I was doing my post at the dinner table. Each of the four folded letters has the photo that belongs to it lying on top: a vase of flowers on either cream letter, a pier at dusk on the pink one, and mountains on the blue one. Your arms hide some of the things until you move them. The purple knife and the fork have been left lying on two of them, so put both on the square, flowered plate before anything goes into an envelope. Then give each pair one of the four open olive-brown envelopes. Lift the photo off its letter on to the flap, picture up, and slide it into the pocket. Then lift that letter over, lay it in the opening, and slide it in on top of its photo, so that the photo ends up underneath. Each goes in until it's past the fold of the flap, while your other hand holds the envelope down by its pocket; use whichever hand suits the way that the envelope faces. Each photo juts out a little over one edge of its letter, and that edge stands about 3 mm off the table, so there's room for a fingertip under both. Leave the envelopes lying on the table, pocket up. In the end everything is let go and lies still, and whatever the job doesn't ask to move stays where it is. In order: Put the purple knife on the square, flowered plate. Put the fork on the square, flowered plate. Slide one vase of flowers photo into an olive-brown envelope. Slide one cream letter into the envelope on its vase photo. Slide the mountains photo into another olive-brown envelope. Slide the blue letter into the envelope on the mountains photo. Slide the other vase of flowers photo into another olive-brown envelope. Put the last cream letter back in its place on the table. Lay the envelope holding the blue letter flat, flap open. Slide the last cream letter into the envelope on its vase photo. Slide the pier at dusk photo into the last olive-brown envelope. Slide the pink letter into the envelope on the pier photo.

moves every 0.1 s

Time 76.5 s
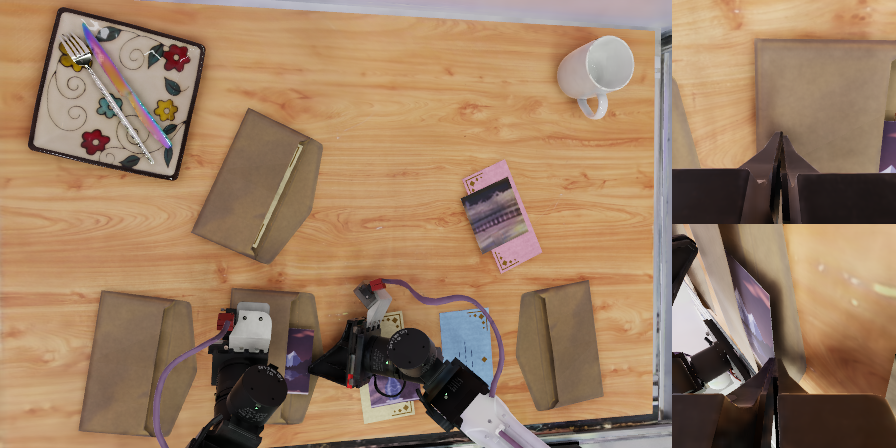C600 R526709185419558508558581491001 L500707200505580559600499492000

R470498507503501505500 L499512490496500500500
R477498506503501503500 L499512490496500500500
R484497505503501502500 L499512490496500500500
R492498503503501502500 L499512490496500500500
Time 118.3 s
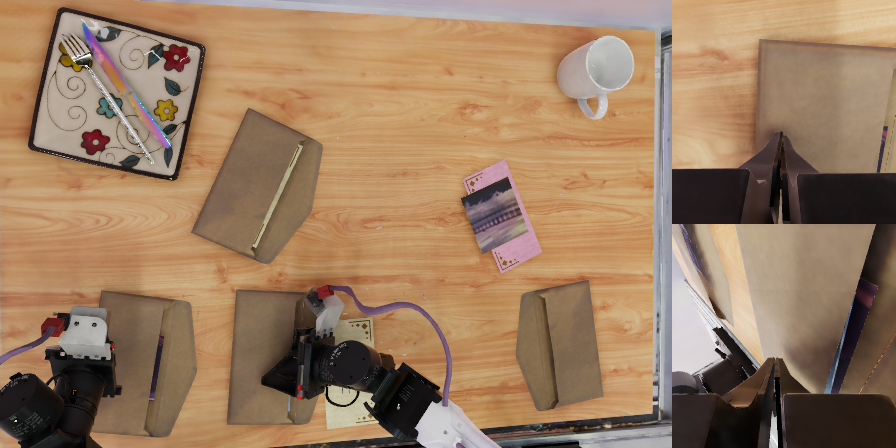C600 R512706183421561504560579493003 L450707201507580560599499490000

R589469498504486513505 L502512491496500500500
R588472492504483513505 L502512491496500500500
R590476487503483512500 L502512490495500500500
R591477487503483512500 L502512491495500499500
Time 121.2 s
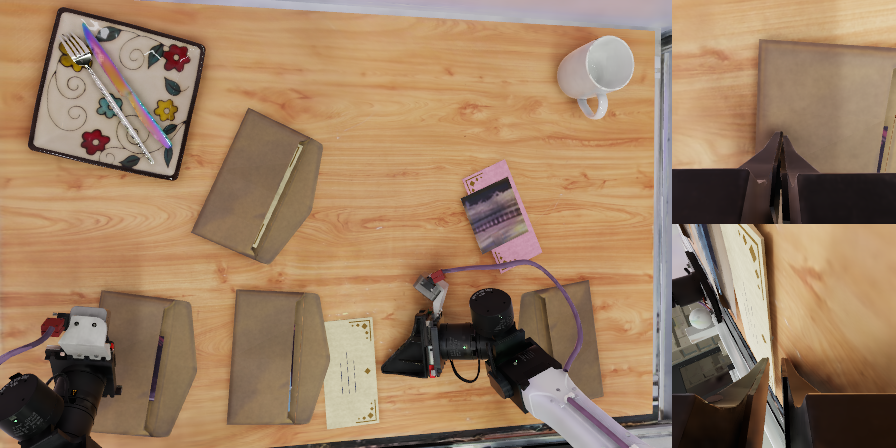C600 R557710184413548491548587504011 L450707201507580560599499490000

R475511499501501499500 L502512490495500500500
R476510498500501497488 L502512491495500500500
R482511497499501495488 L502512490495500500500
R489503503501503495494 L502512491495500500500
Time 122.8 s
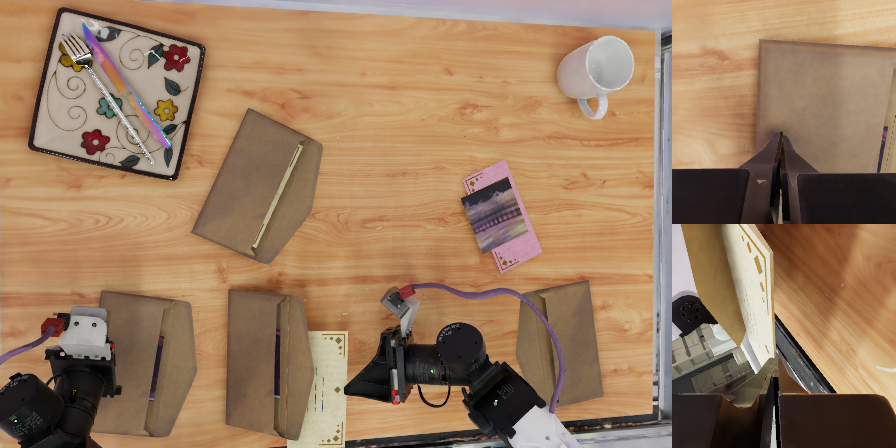C600 R536694181414551494551586500002 L450707201507580560599499490000

R425495515501515492499 L502512490495500500500
R425497518502516492499 L502512490495500500500
R425495517503516492499 L502512490495500500500
R427496516503514494499 L503512490495500499500
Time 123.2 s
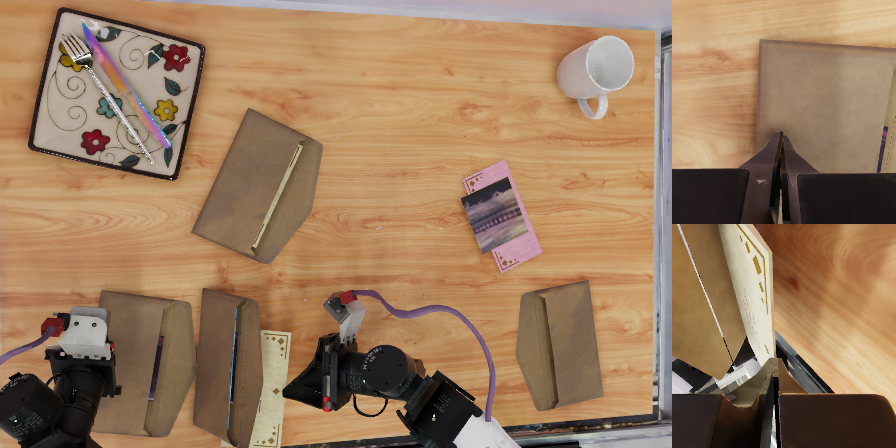C600 R513695181418557501557582496002 L450707201507580560599499490000

R431499514503513495499 L503512490495500499500
R447508513502510497499 L503512490495500499500
R459515513502508498499 L503512490495500499500
R472521512502506499499 L503512490495500499500
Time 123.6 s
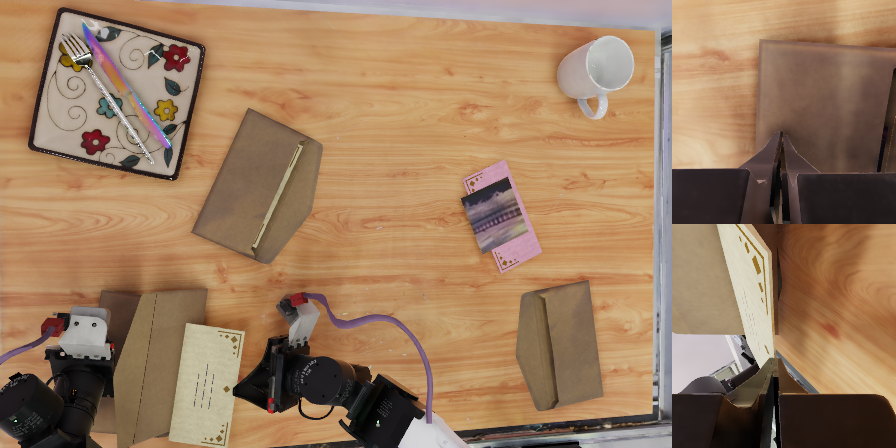C600 R497699182420560505560580493002 L450707201507580560599499490000

R476521512503504500499 L503512490495500499500
R478515511504504500499 L503512490495500499500
R480509510504503500499 L503512490495500499500
R484499510504503501499 L503512490495500499500
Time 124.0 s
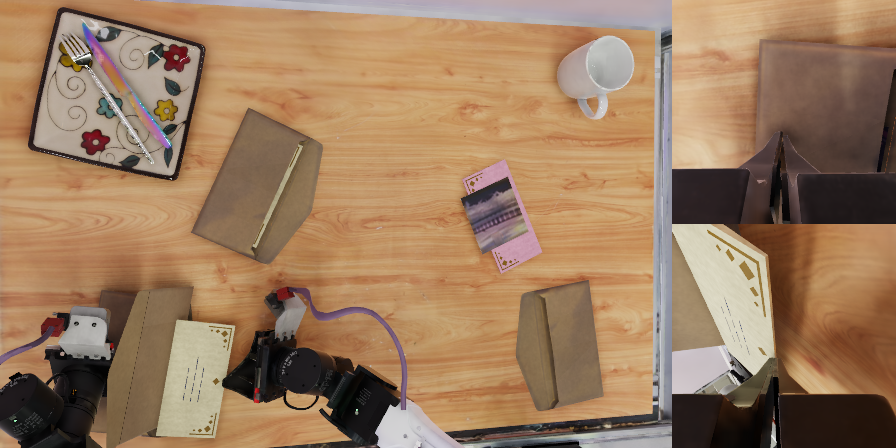C600 R493707183422562505562578492001 L450707201507580560599499490000

R487492510505503502499 L503512490495500499500
R490490508504503502499 L503512490495500499500
R490490508504503502499 L503512490495500499500
R490489507504503502499 L503512490495500499500
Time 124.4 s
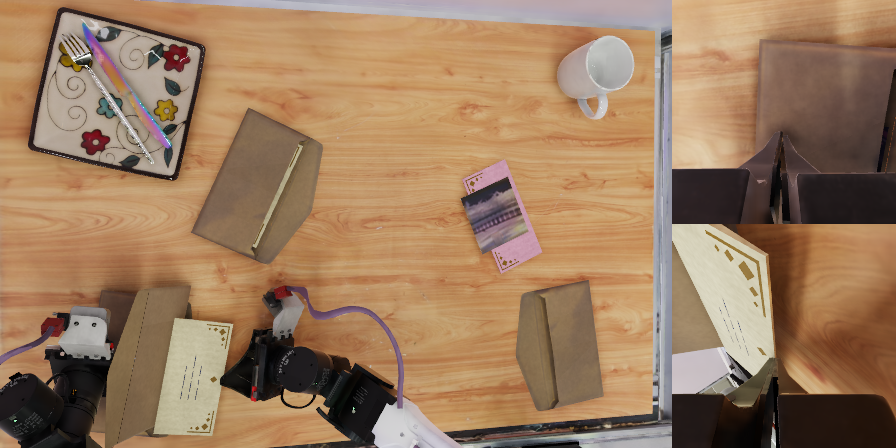C600 R493707183422562506562578492001 L450707201507580560599499490000

R490489507504502502499 L503512490495500499500
R491490507504502502500 L503512490495500499500
R495494504 L503512490495500499500
R499499502 L503512490495500499500
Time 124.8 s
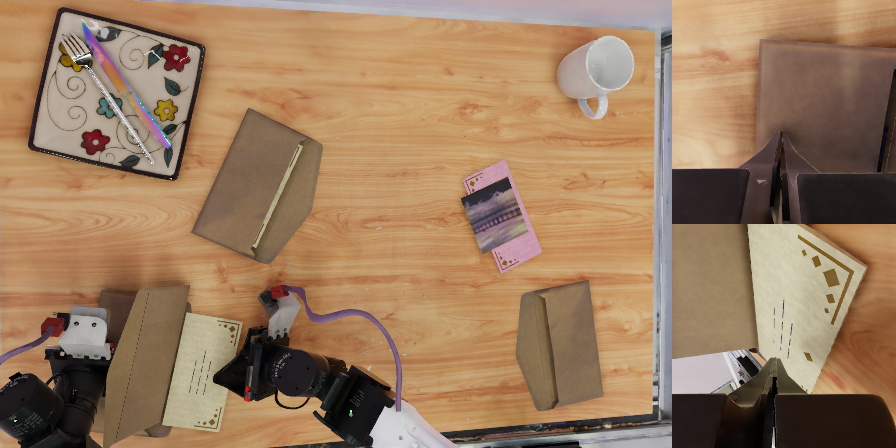C600 R490705185421561510560580493000 L450707201507580560599499490000

L503512490495500499500
L503512490495500499500
L503512490495500499500
L503512490495500499500
R511490496500501503514 L503512490495500499500
R522479494501502506507 L503512490495500499500
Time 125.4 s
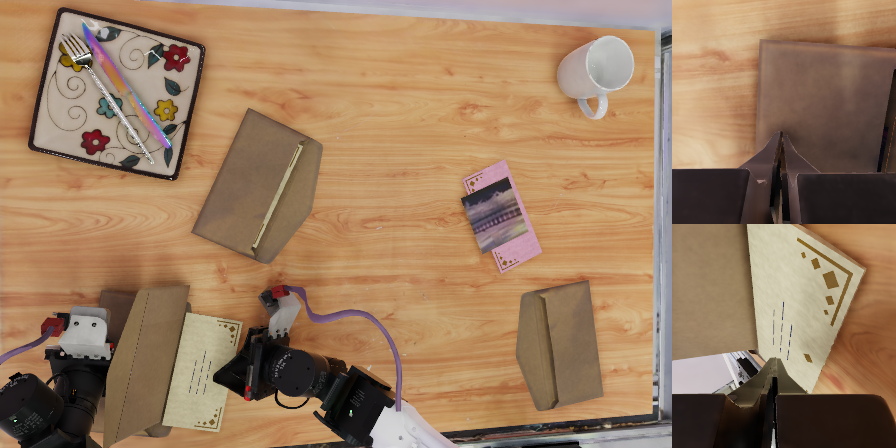C600 R491706185421561510560579493005 L450707201507580560599499490000

R540466489502504509510 L503512490495500499500
R549447489503506512500 L503512490495500499500
R529456496505505514505 L503512490495500499500
R508478506505505514500 L503512490495500499500
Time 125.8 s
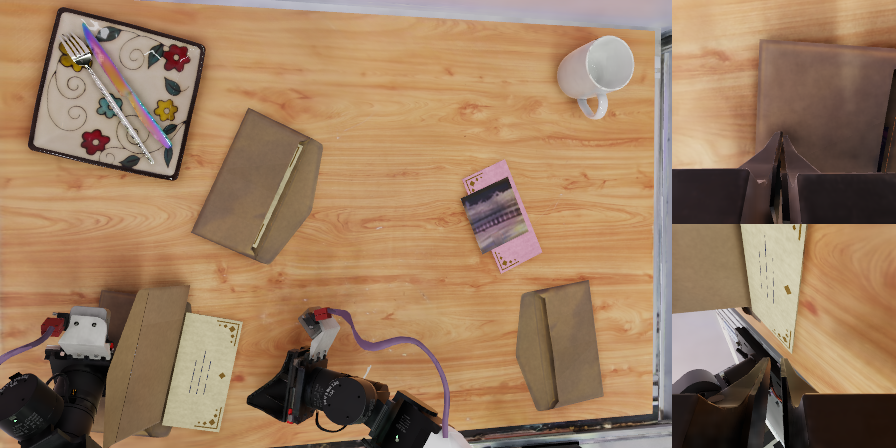C600 R503698178418556512555583493011 L450707201507580560599499490000

R494506511503504508500 L503512490495500499500
R497529508499503500500 L503512490495500499500
R498534506497503495500 L503512490495500499500
R496527505498502495500 L503512490495500499500
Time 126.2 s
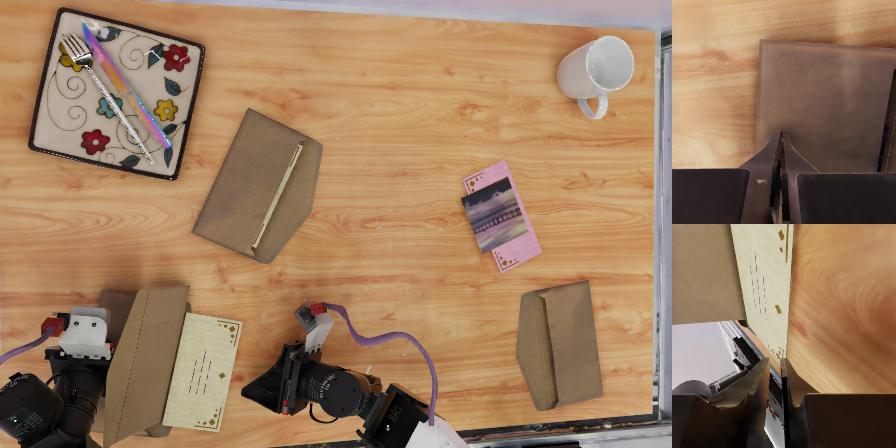C600 R502705180418556514555583492011 L450707201507580560599499490000

R491513507499502497500 L503512490495500499500
R487504508500502498500 L503512490495500499500
R490499506 L503512490495500499500
R495500502 L503512490495500499500
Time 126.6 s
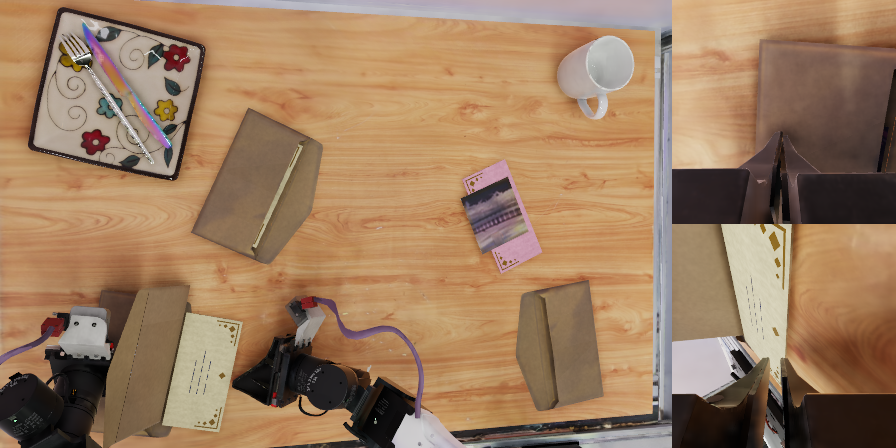C600 R498707182418556515555583492011 L450707201507580560599499490000

R501503500 L503512490495500499500
R503505500498501497500 L503512490495500499500
R502504500 L503512490495500499500
R502503500 L503512490495500499500
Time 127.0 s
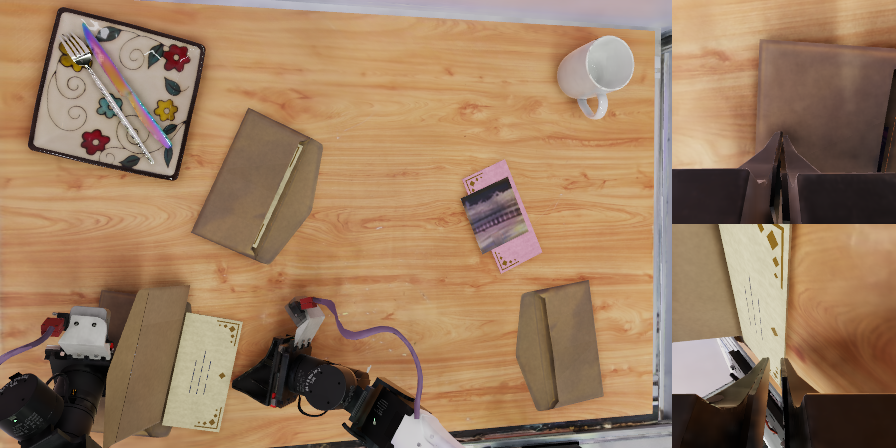C600 R498707182419557515556582491011 L450707201507580560599499490000

R501502501 L503512490495500499500
L503512490495500499500
L503512490495500499500
L503512490495500499500
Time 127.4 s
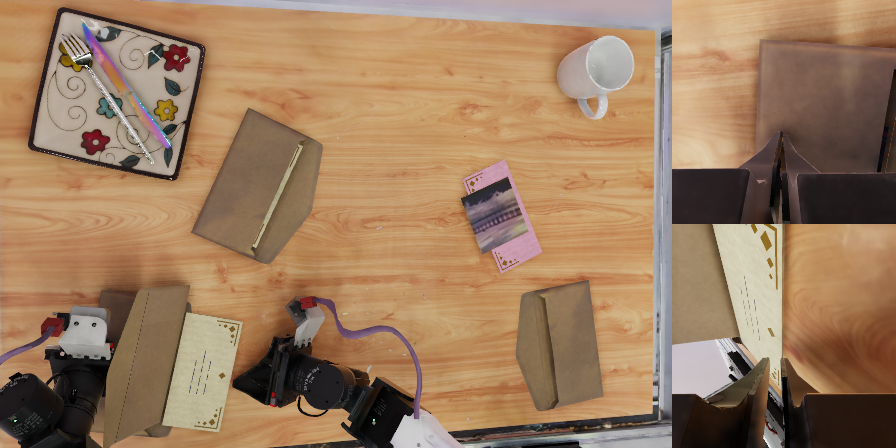C600 R498708182420558515557581490011 L450707201507580560599499490000

L503512490495500499500
L503512490495500499500
L503512490495500499500
R500508500501500502500 L503512490495500499500
R500516500501501503500 L503512490495500499500
R488516502501501503500 L503512490495500499500
R478512503 L503512490495500499500
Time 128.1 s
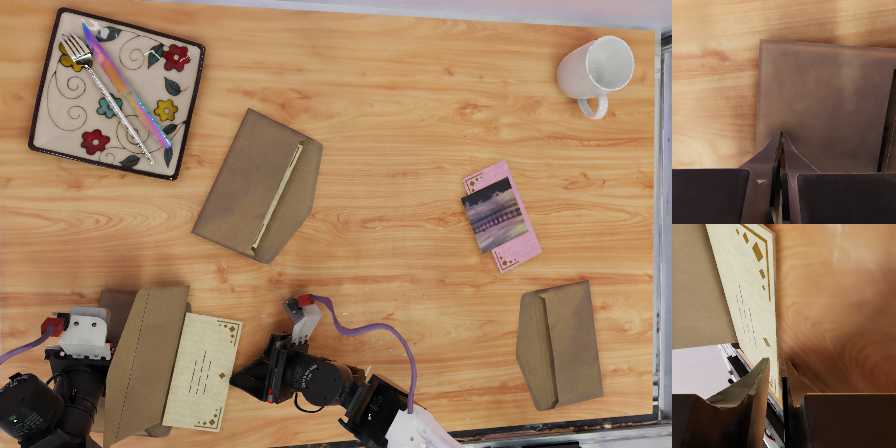C600 R496710183418556515555583490011 L450707201507580560599499490000

R479510502501500502489 L503512490495500499500
R485509500501500502489 L503512490495500499500
R489502498501500501494 L509514488494501497500
R488493498 L513514487494502496500
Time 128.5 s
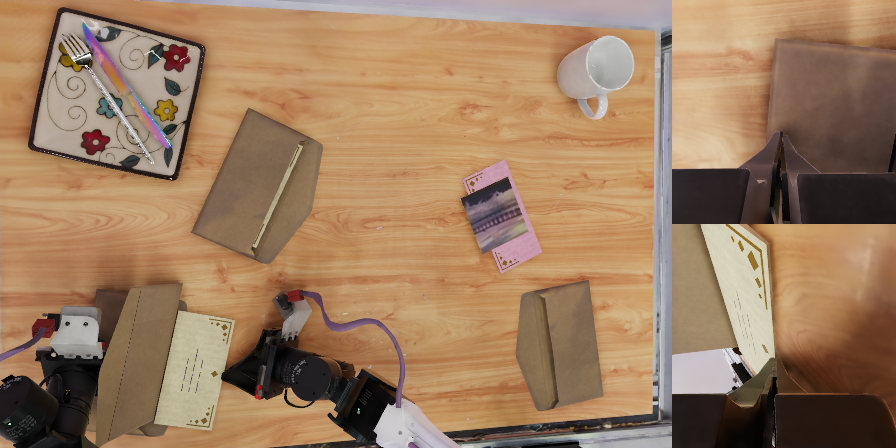C600 R493711184418556515554583489000 L446707201501579561600503493000

R488494498 L514514487494502495500
R488494499503500502500 L515514487494503495500
R488483499504500505500 L516514487494503494500
R486471500505500507500 L516514487494503494500
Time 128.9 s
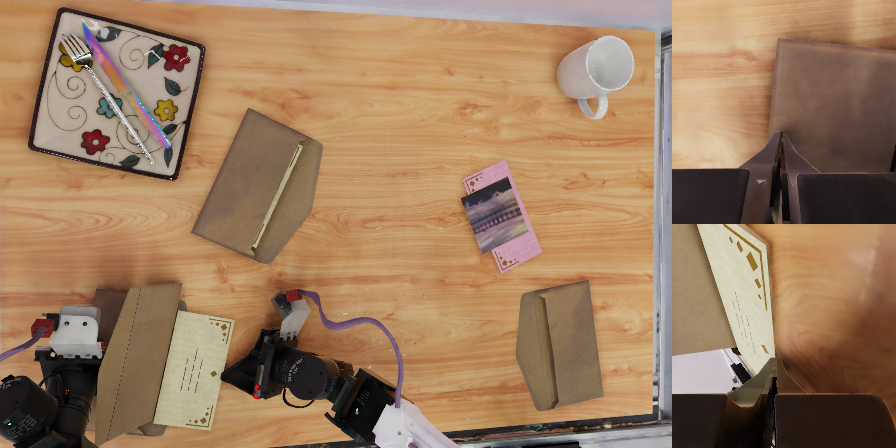C600 R493711184419557514556582488000 L446706201501579561600504494000

R494460496504499506500 L516514487494503494500
R503450493503499504500 L516514487494503494500
R512445492501496496500 L516514487494503494500
R521444493500493488500 L516513487494503494500
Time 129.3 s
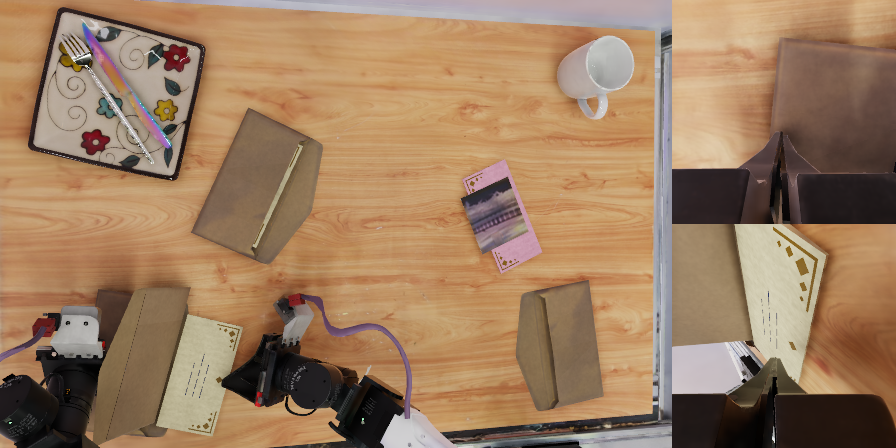C600 R494703183420558514557581488000 L446707201501580560600504493000

R510468499500494488500 L515511488495503495500
R499494503501495491500 L515511488495502495500
R494521502500496494500 L515511488495502494500
R493538501499497494500 L515511488494502494500
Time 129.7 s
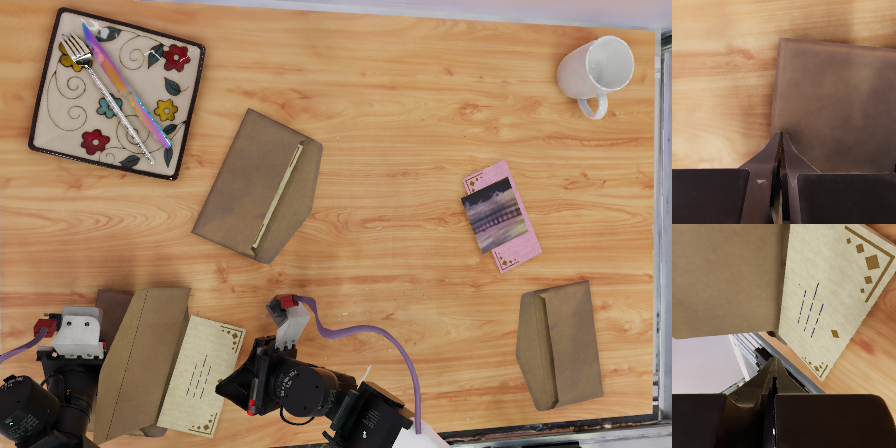C600 R491697184423562512562578491000 L446707201501579561600504493000

R494536499499497495500 L515511488494502494500
R493520500501497498500 L515511488494502494500
R494501501502498501500 L514511489494502494500
R494492501503498502500 L514510489495502494500
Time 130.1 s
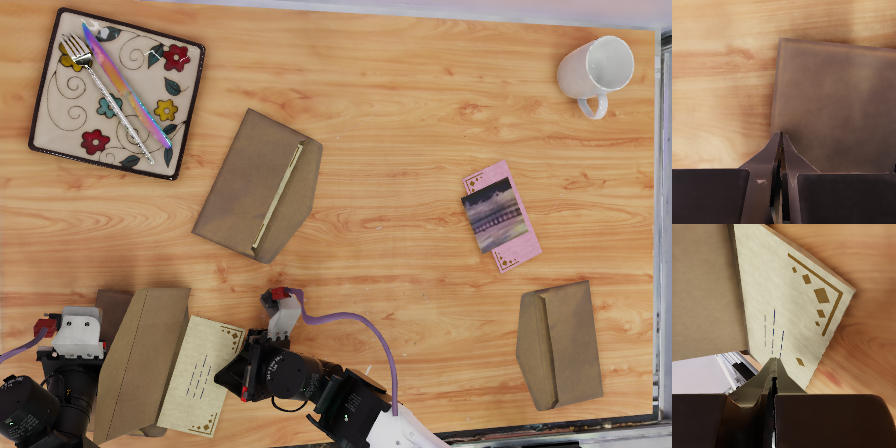C600 R490706185426566511565575489000 L446707201501579561600504493000

R497493499503498502500 L514510489495502494500
R498496498502497501500 L514510489495502494500
R499497497502497501500 L515510489495502494500
R499497497502497501500 L515510489495502494500
R499497498502498501500 L514510489495502494500
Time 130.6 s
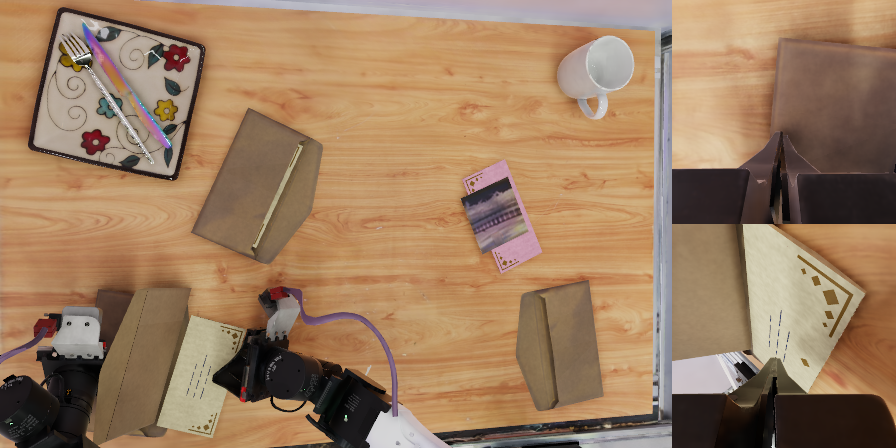C600 R490705185425566511565575490000 L446707201501579561600504493000

R499497498 L515510489495502494500
R499497498 L515511489494502494500
R499497499 L515511489494502494500
R499497500 L515511489494502494500
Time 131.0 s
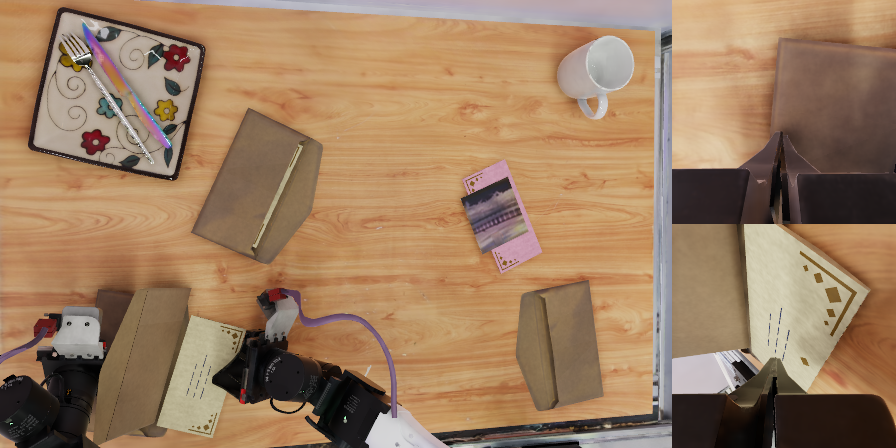C600 R490705184425566510565575492000 L446707201501579561600504493000

R500497500 L514510489495502494500
R500497500 L514510489495502494500
R500497501 L514510489495502494500
R500497500 L514510489495502494500
R500498500 L515510489495502494500
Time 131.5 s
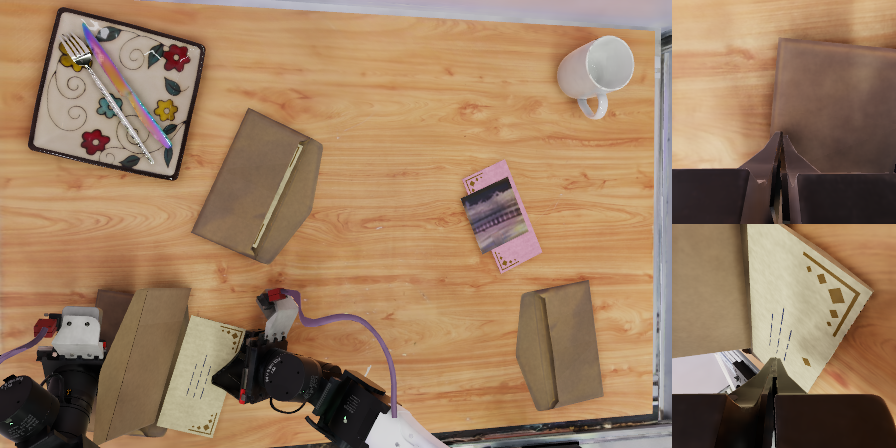C600 R490705184425565511565576492000 L446707201501579561600504493000

L515511489495502494500
R510486498501504505514 L515511489494502494500
R520474495503509510507 L515511489494502494500
R537462487503513514510 L515511488494502494500
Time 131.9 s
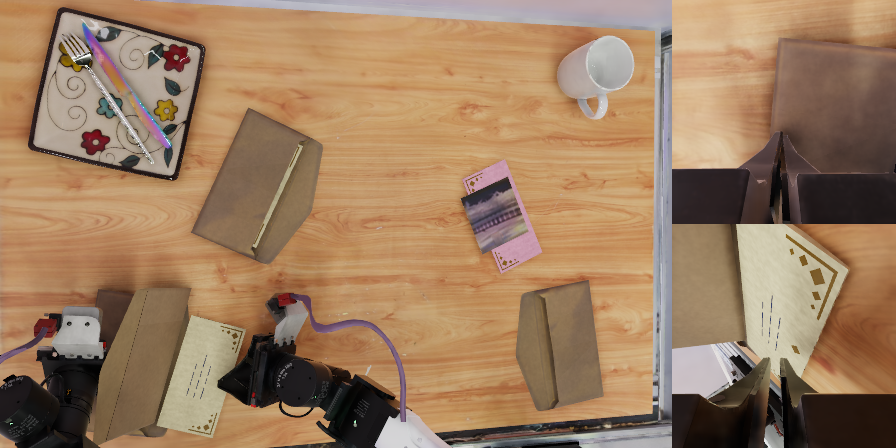C600 R495705182424564512563577491008 L446707201501579561600504493000

R544448484505515518500 L515510489494502494500
R525467491505513517505 L514510489495502494500
R505493499504510513500 L514510489495502494500
R489519506501507506500 L514510489495502494500
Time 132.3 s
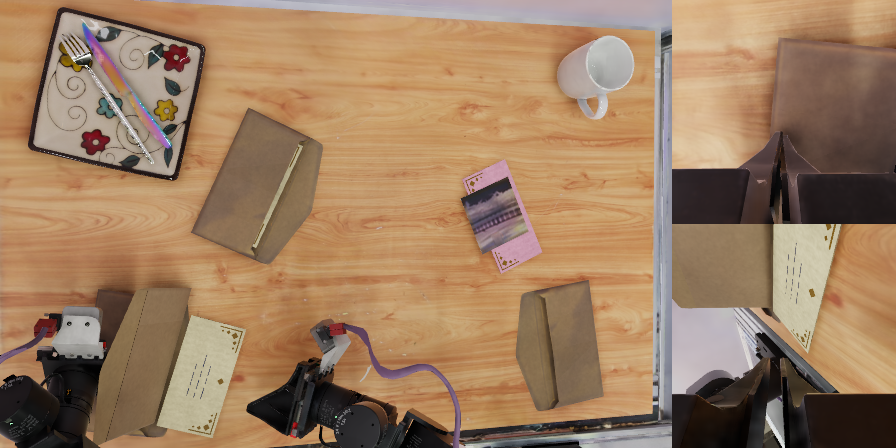C600 R503694178417551523550586491011 L446707201501579561600504493000

R490538505497505498500 L514510489495502494500
R493543505496504494500 L515510489495502494500
R492537506496503493500 L515510489495502494500
R487523508497503495500 L515511489494502494500
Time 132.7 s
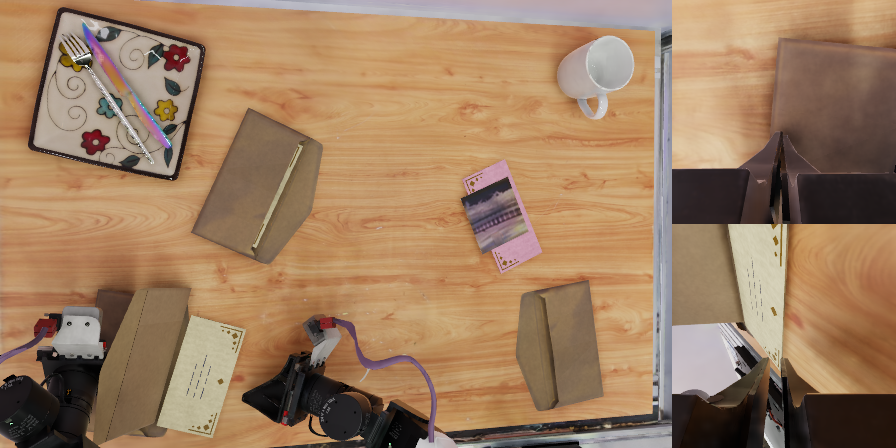C600 R501705178420555522554583488011 L446707201501579561600504493000

R484513508498502497500 L515511489494502494500
R489509506498502497500 L515511489494502494500
R495512503498502496500 L514510489495502494500
R500516502497503495500 L514510489495502494500
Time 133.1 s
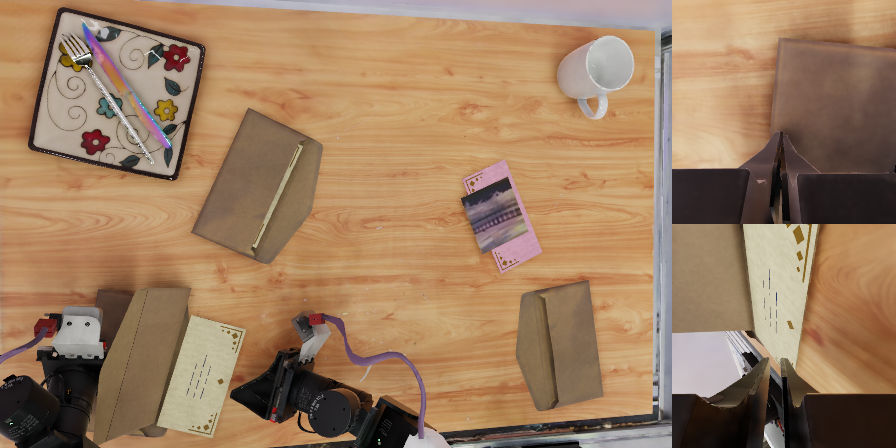C600 R498704179419554523553584489011 L446707201501579561600505493000

R501517501497503495500 L514510489495502494500
R501516502497503495500 L514510489495502494500
R501515502497502495500 L514510489495502494500
R501513502497502496500 L514510489495502494500
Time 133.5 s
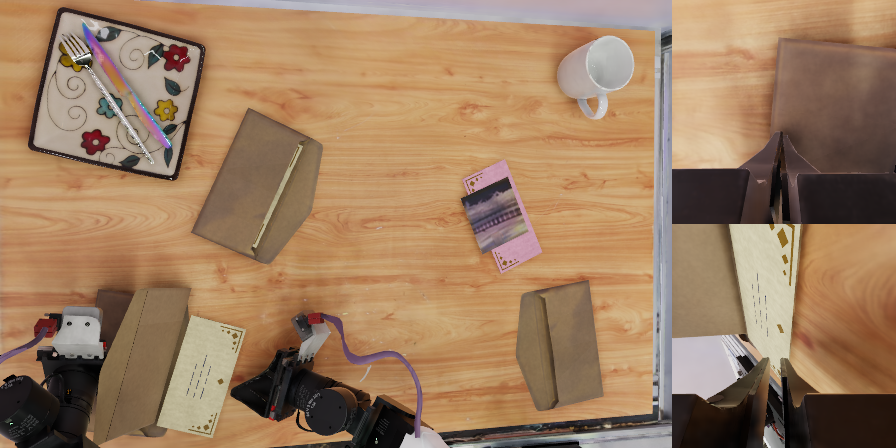C600 R498706179421556523555583487011 L446707201501579561600505493000

R501508501498502497500 L515510489495502494500
R500502501 L515510489494502494500
L515511489494502494500
R499498501 L514510489495502494500
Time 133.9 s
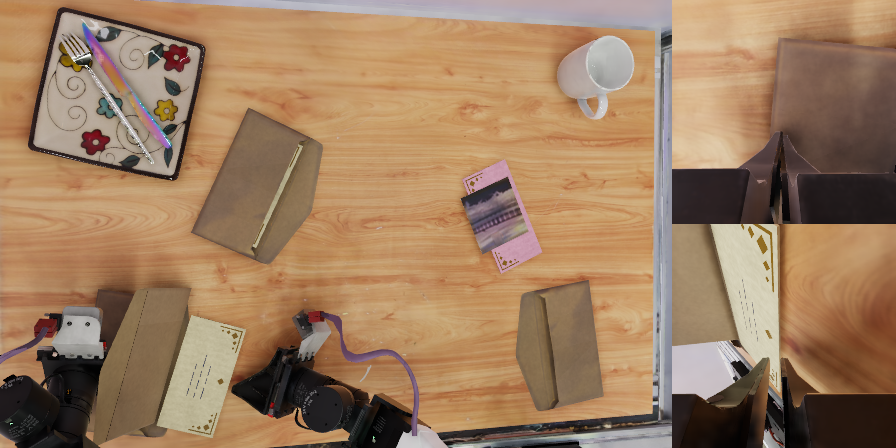C600 R498708180422559523557581485011 L446707201501579561600505493000

R499498500 L514510489495502494500
L514510489495502494500
L514510489495501494500
R500507500501500502500 L514510489495501494500
R500516500 L515511489494502494500
R491517503 L515511489494502494500
R483515504 L515511489494502494500
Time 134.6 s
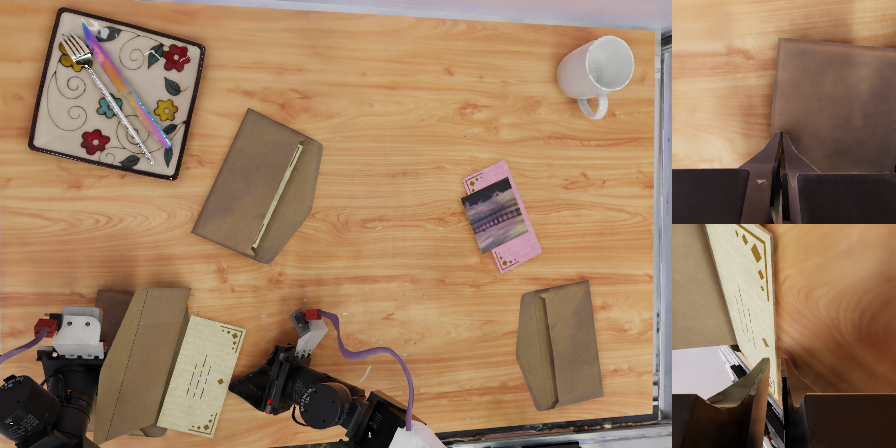C600 R496710180421557524554582485011 L446707201501579561600505492000

R483509504501500502489 L514510489495502494500
R487509503501500503489 L514510489495502494500
R494502501501500502494 L514510489495502494500
R495495502501500502500 L514510489494502494500
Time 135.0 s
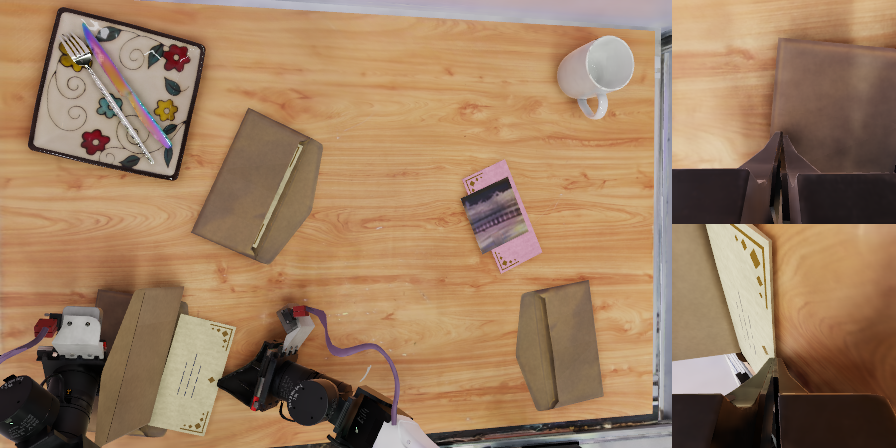C600 R492711181420554524552584485001 L446707201501579561600505492000

R496495502 L515510489494501494500
R497495501 L514510489495501494500
R496485501501499503499 L514510489495501494500
R496475501502499505499 L514510489495502494500
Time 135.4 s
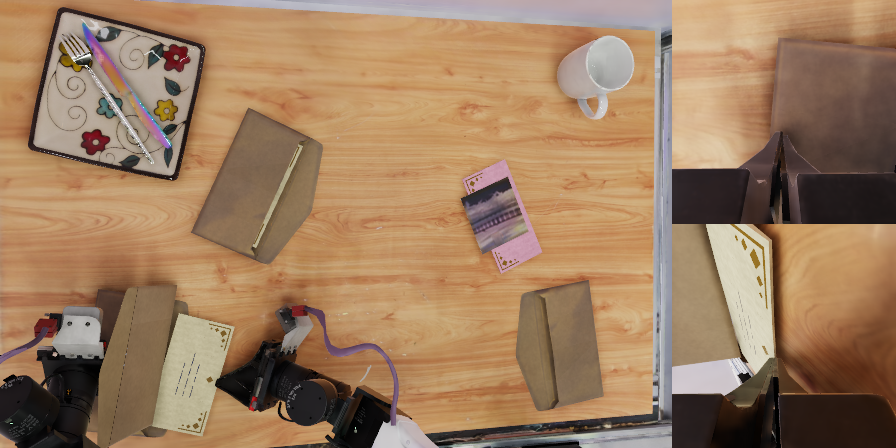C600 R491710182419554524552584485001 L446707201501579561600505492000

R505464496501497502499 L514511489494502494500
R514454491500496500499 L515511489494502494500
R520449494497489492499 L514511489494501494500
R524452500495482485499 L514510489495501494500
